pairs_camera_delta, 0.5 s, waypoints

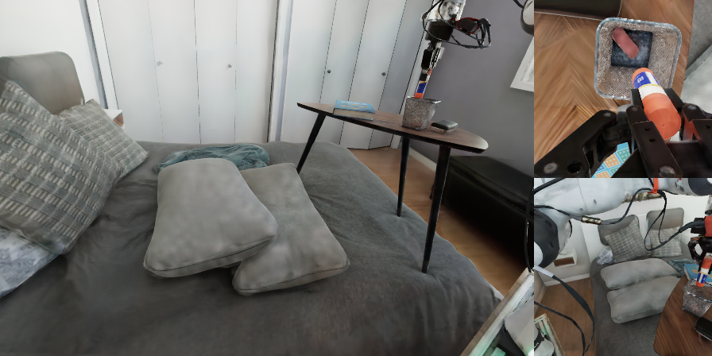R 551 -352 968, -8 89 45, -63 30 -71, 27. Camera 239, 6 -89 -45

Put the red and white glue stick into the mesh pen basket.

position x=+2 y=+63 z=+36 rotation rx=-0.5 ry=+2.6 rz=-0.3 grip=-27
